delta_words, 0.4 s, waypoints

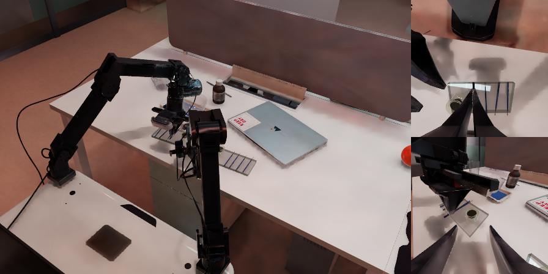R -54 892 1079, -25 28 93, 97 0 26, 58. L -121 893 1116, -12 97 -23, -89 0 46, 2. Camera 940, 0 63 78, 100 0 0

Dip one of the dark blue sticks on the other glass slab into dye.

R tipaway 0 open 1 L up 4 away 1 tipaway 0 close 2
